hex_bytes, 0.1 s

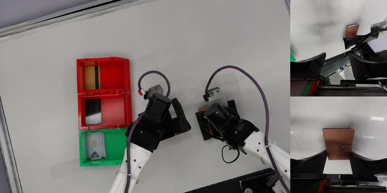R 252 1144 22, -8 95 29, 94 -2 34, 75. L 98 1037 5, 44 88 17, 82 -47 32, 86. Camera 1162, 0 99 11, 100 0 0

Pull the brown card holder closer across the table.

7FA8018047F6806801349804809800800800800000
